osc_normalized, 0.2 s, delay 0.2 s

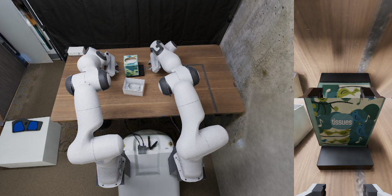R 740 -54 61, -3 64 -77, 100 4 -1, 44. L 723 224 72, 3 -64 -77, 100 5 0, 43. Camera -188 13 1119, 50 -2 -86, -6 -100 -1

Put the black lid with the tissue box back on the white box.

[0.000, 0.000, 0.000, 0.000, 0.000, 0.000, -0.13, 0.008, -0.027, -0.004, 0.000, 0.000, 0.000, -0.13]
